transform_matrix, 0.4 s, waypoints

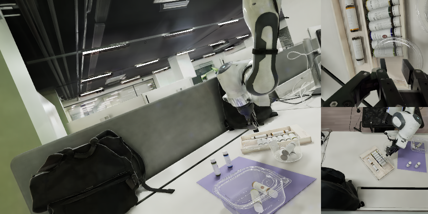R 574 -117 119, 16 -38 -91, -41 82 -41, 27. Camera 41 584 413, 89 -45 -5, -44 -82 -36
matrix: -0.899 -0.408 0.158 0.574 -0.437 0.815 -0.380 -0.117 0.026 -0.410 -0.912 0.119; gripper: 0.027

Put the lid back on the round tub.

matrix: -0.900 -0.279 0.336 0.567 -0.437 0.572 -0.694 -0.046 0.001 -0.772 -0.636 0.060
